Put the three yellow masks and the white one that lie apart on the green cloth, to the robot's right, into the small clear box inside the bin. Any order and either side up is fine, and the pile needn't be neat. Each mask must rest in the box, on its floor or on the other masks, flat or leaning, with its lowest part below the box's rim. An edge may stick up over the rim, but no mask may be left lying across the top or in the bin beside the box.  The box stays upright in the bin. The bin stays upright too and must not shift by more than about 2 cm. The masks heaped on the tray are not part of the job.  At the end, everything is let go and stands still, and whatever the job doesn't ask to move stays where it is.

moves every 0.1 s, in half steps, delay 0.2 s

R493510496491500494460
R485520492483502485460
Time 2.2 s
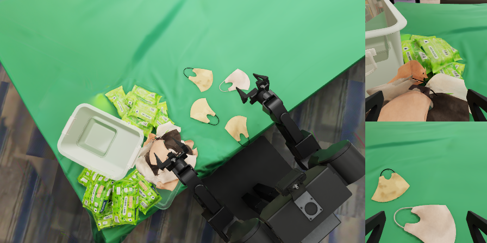C583 R570828339442538572578501562099e651838256 L478825266440535572577500564099e544838169

R470528488472504479460
R451538482463502474477
R443542480460502471493
R449546481458502469500
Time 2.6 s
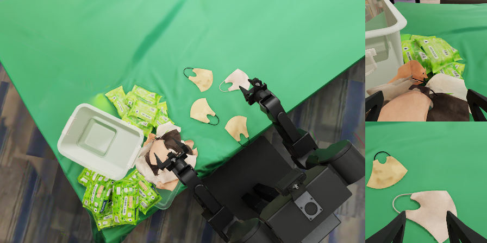C583 R568835337452561563580500560042e645838259 L478825266440535572577500564099e544838169

R454534484468502480500
R466526489477502484500
R482518491488500491500e483496518
R486504497e497496514
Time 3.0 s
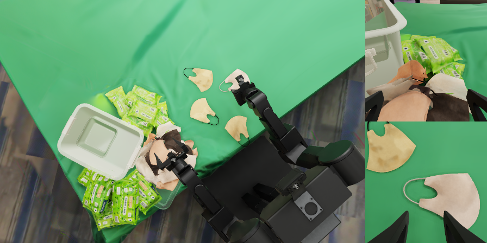C583 R561843334467582547582500558042e633838264 L478825266440535572577500564099e544838169

R495500497
R503500503
R503500503
R503500503
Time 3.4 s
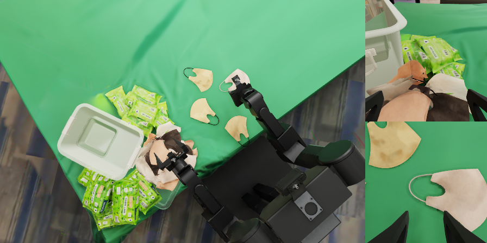C583 R559844333467583545581501558042e631838266 L478825266440535572577500564099e544838169

hold
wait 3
R497506505
R496516507498500500500
R494536515495500497500
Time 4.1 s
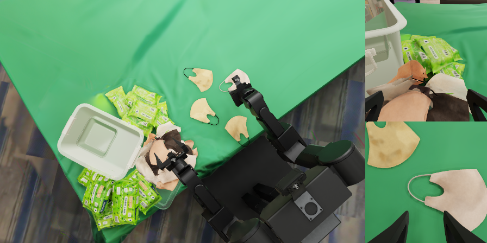C583 R559844333467583546581500558042e631838266 L478825266440535572577500564099e544838169

R493550521495500495500
R495554519495500495500
R498554510495500497500
R501540504e510498509
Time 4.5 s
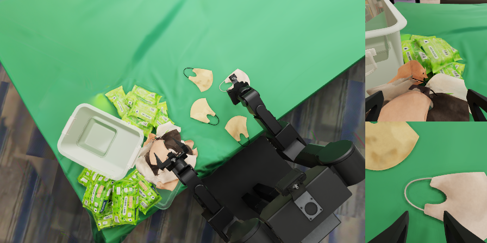C583 R557852336468584544581500559042e631837268 L478825266440535572577500564099e544838169

R504530501e512498509
R504514501
R505512497
R505512497
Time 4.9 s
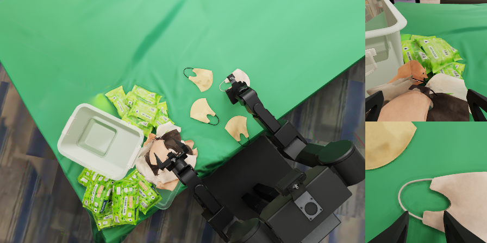C583 R557856337468584544581500559042e632837269 L478825266440535572577500564099e544838169

R503510497
R505512497
R505510497
R503510497
R502508499
R502508499
R502506499
R502506499
R502506499
R502506499
R502506499
R502506499
R502506499
R502506499
R502506499
R502506499498500500460
R502504499498500500460
R494506492498498500473
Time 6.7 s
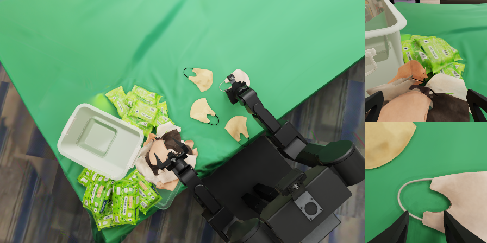C583 R558857339469584544582500557028e632837270 L478825266440535572577500564099e544838169

R493508488498500500490
R495506488498500500490
R496504491498500500490
R496504491
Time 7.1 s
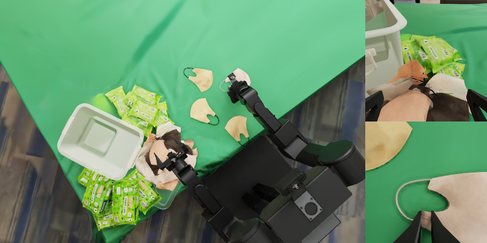C583 R558857339469584544581500558011e632837270 L478825266440535572577500564099e544838169

R496504491
R496504491
R496504491
R493500486
R490494481
R477492461
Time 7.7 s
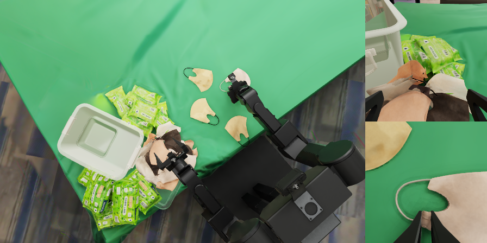C583 R558857338469584544582499557011e632837269 L478825266440535572577500564099e544838169

R464492446
R453494433499494504491
R454496435499494504491e487504478
R467496451e496502491
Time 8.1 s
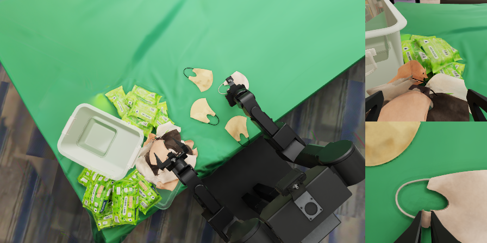C583 R554856332471585544582499557010e629837267 L478825266440535572577500564099e544838169

R476496463
R489496479
R490496483
R493496486
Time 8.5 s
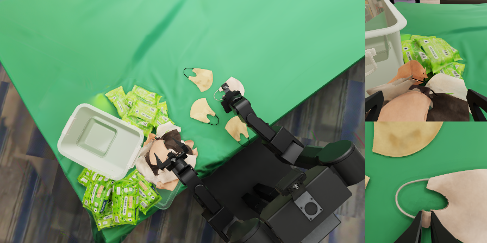C583 R550856326471585544582499557010e628838265 L478825266440535572577500564099e544838169

R493496486
R493496488
R493496488
R494496490
R495496495
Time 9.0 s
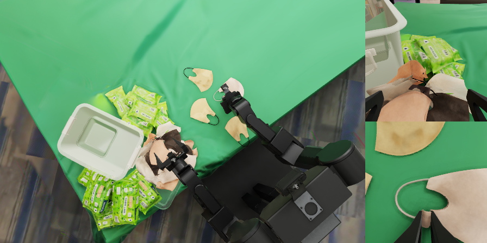C583 R550856325470585543582499558010e628838264 L478825266440535572577500564099e544838169

R498496500
hold
hold
hold
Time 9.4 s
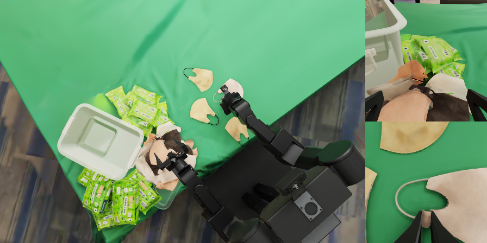C583 R549856325469585543581500558010e627838264 L478825266440535572577500564099e544838170

hold
R500494502500500500533 L513496505499502498460
R500490502500500500533 L524490510495504497460
R501478504504502501526 L557472529491510494460
R504466509505502503508 L586456544488514491478
R507430514513502507500e512496528 L608446564488518489493
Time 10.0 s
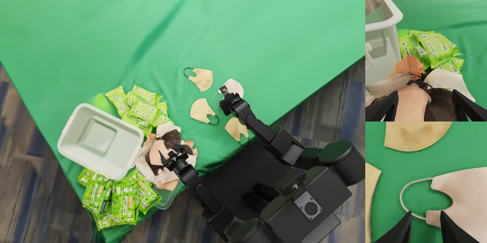C583 R549856323469586542581500559040e628838264 L483826266444544570578501562048e545838173

R514402520518504511500e514494534 L617450568489520487500
R548396549527506515500 L617472575487520486500
R580402576533512518500 L613492576483520487500e501498577
R614426588533518516500 L606520580481520487500e492494564
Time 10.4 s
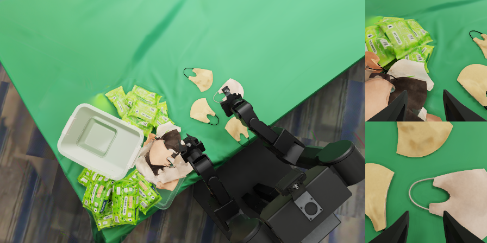C583 R550843323464580547581502559041e632837266 L505821278457559569585501552042e547839185

R628450583529518516500 L593546581477522492500
R629458580528518513500 L584576575474518487500
R627450585532520512500 L582584576476516488500
R623446584532518512500 L567584568477514492500e483490543
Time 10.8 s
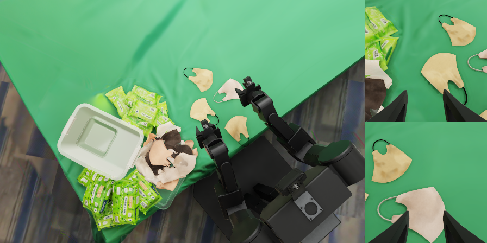C583 R571833338460565565586503551041e647836267 L524828292471571564591500541042e548838197

R626450581531518510500 L561580563479514493500e467488541
R619454575529518507500 L541558543484514498500
R607456568526516504500 L521546524488506499500
R574466549518510502500 L514524512494504499500e473494510
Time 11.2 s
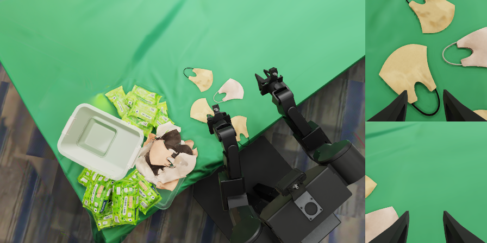C583 R593825352462546580591503542041e663833266 L535841304480580557594500533042e547837205

R555474536513508499500 L510508509e463492507
R530484522508504500500 L497498505
R519490515505504497500 L492506498
R515492514503504497500 L500508500
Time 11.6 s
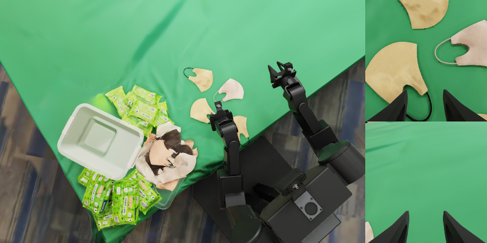C583 R601821357463538585592503539041e669831265 L537843306481581556595500532042e544836207

R513490514 L500506500
R513490516 L500504500
R513490514
R511490513
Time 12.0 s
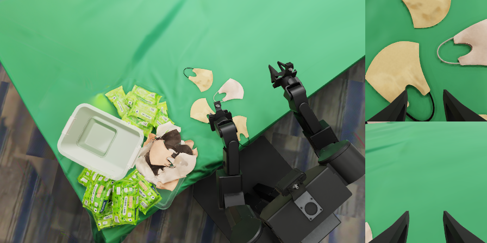C583 R602821357464539585592502539041e670831265 L537844305482581556595500531042e544836206

R506492508
R503496505
R501496504
R501496502
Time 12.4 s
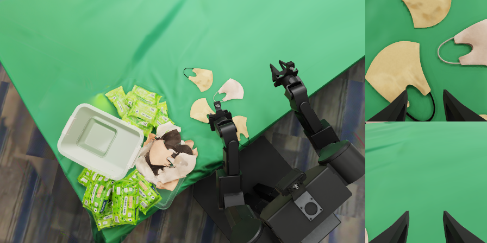C583 R603821358465539585593501538041e670830266 L537844305481581555595500531042e543836206

R501496502
R500496502
R498496501
hold
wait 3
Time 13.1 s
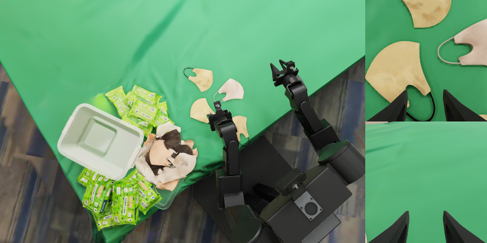C583 R603820359465538586593501537041e670830266 L537844306481581555595500531042e543835207

L497508503500496500500
L496514507498494500500
L491532518492490498500e486492521
L485542527490484498500e484486533
L491544529494492499500
L498550516495494497500
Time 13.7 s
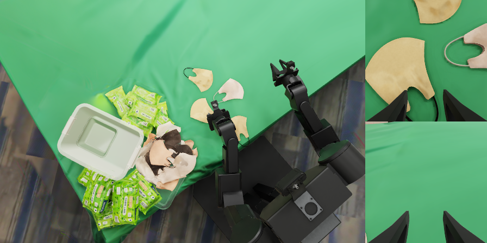C583 R603820359465538586593501537041e670830266 L534849308478583550592501539042e542835209

L506538508495496497500
L509524504e486494507
L510510502e483496502
L504506501
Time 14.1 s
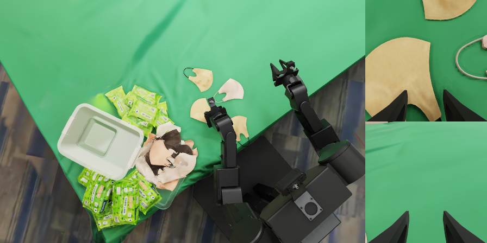C583 R603820359465538586593501537041e670830266 L533856310478585548590499544042e540833212

L500506498
L501506496
L501506496
L501506496
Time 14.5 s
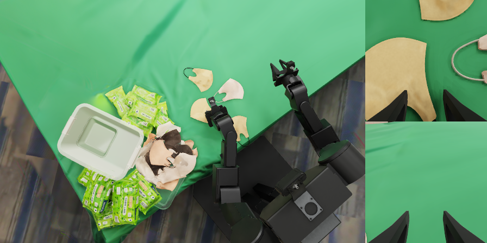C583 R603820359465538586593501537041e670830266 L534856311478585548591500542042e538833212

hold
L500502498500500500460
L500502498500500500460
L502502499500500498473
L499502498500498498492
L499502498500498500492
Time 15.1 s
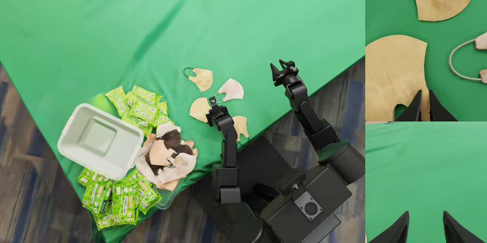C583 R603820359465538586593501537041e670830266 L534856311478584549591501540008e538833212

L500502498500498500492
hold
hold
hold
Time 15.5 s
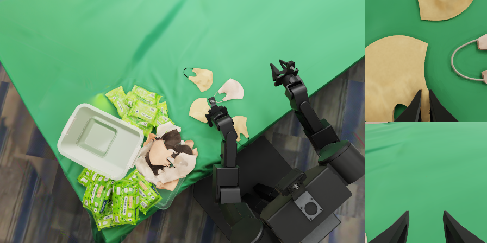C583 R603820359465538586593501537041e670830266 L534857311478584549591500541008e538833212

hold
L499486498
L495472497502502500492
L491436494508506502492
L482402491513508505492e445486497
L469368490521510507492e427480496
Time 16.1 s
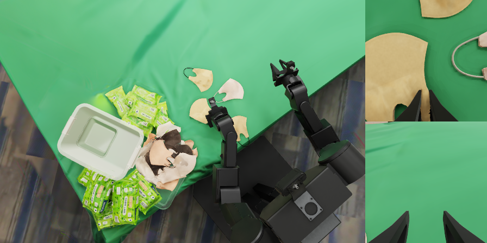C583 R603820359465538586593501537041e670830266 L534854309479586547591500541008e536832211

L467346492524516510492
L473346493527516509492
L475358492525514508492
L480396491519510507492
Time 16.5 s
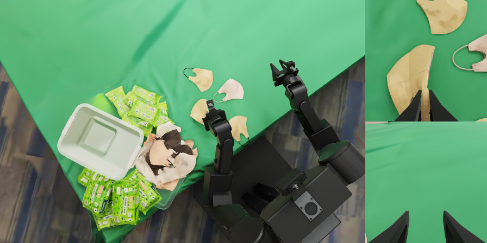C583 R603820359465538586593501537041e670830266 L529833305480580556594500534008e526830210

L486422497517508504492
L498456500508506502492e472486503
L498470501505502503492e478486507
L501476504505504503492
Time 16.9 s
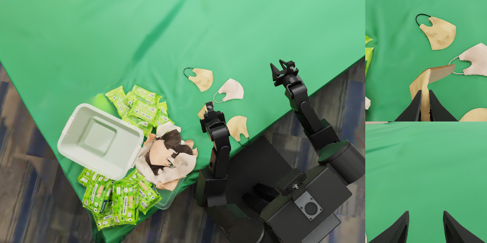C583 R603820359465538586593501537041e670830266 L526821303481576561595500531008e521828210

L505480503506506501492
L505482503506506501492
L503480503505504503492
L503484503
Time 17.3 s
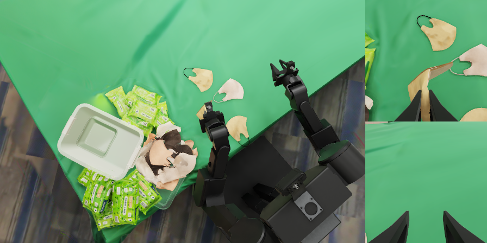C583 R603820359465538586593501537041e670830266 L525820303481576562595499530008e519827210

L503490503
L502496500
hold
hold
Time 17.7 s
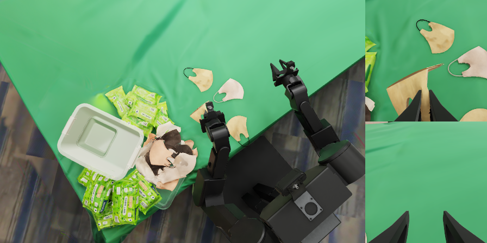C583 R603820359465538586593501537041e670830266 L526818303481575564596500529008e518826210

hold
hold
hold
hold
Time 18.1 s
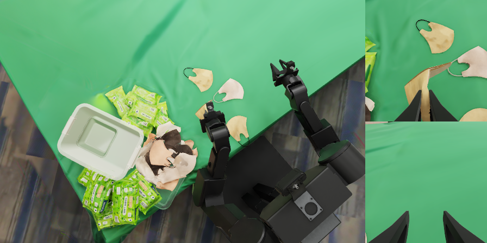C583 R603820359465538586593501537041e670830266 L526818303481575564596500529008e518826210

hold
hold
hold
hold
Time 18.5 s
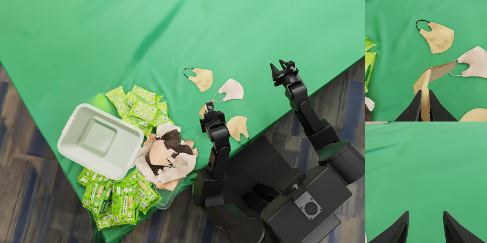C583 R603820359465538586593501537041e670830266 L526818303481574564596500529008e518826210

hold
hold
hold
hold
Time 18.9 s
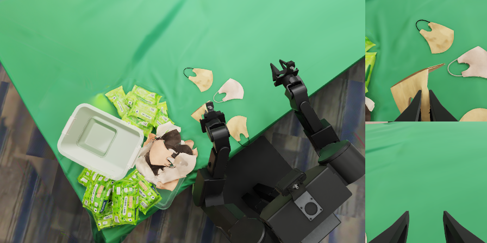C583 R603820359465538586593501537041e670830266 L526818303481574564596500529008e518826210

hold
hold
hold
hold
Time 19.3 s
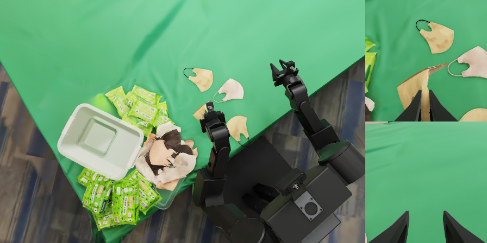C583 R603820359465538586593501537041e670830266 L526818303481574564596500529008e518826210

hold
hold
hold
hold
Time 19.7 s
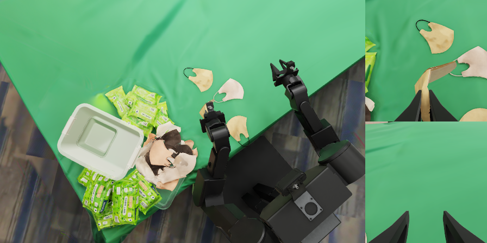C583 R603820359465538586593501537041e670830266 L526818303481574564596500529008e518826210

hold
hold
hold
hold
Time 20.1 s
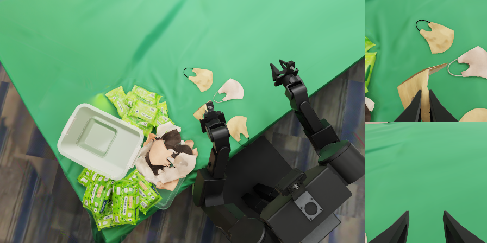C583 R603820359465538586593501537041e670830266 L526818303481574564596500529008e518826210

hold
hold
hold
hold
